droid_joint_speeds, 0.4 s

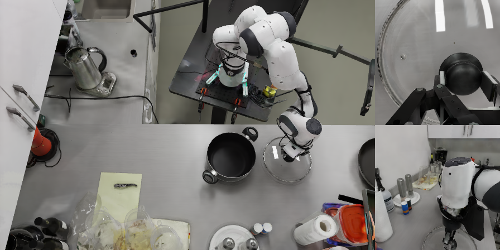R joints 29 29 19 -124 -18 149 46, 368 422 81, -3 0 -100, -26 97 1, 48. Camera 1078 138 1518, -43 -16 -89, -35 94 0

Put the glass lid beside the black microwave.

[0.03, 0.06, -0.04, 0.01, -0.03, 0.05, 0.02, 0.91]
